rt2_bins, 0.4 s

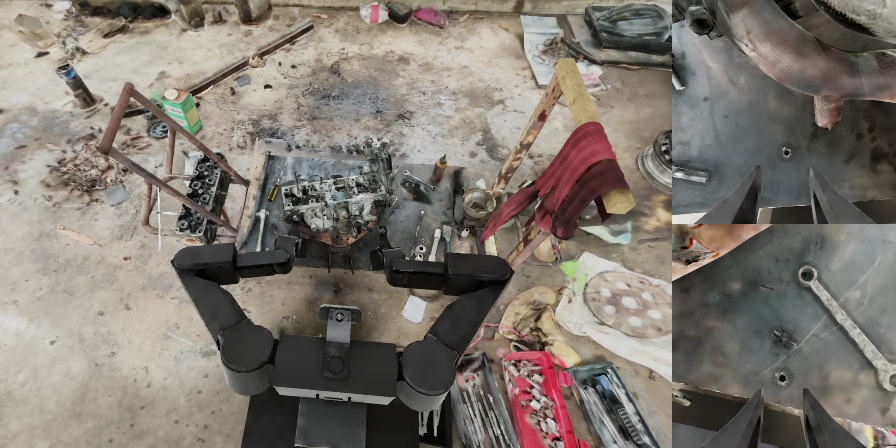R 420 -122 59, 44 11 -89, 23 -97 0, 26. L 439 173 57, 45 -3 -89, -9 -100 -1, 33. Camera -180 -4 1205, 54 4 -84, 9 -100 1

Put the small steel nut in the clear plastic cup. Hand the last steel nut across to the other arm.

0 130 128 120 128 128 128 187 131 128 119 128 129 129 190
